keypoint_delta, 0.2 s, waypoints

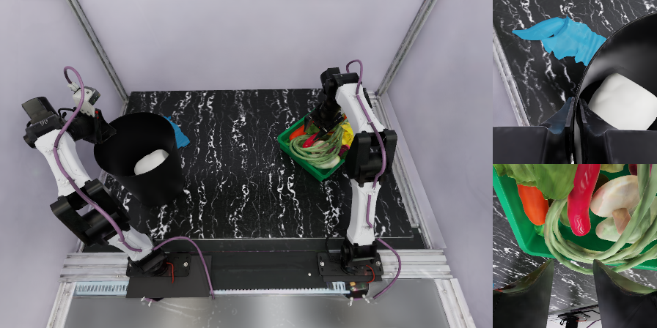R 225 808 616, -8 99 13, 67 15 -73, 43. L -434 678 541, 37 52 77, 91 -5 -40, 6. Camera 936, -2 86 52, 100 2 0

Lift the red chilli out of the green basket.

R503499498497501497502499489 L508499475496512493507513488
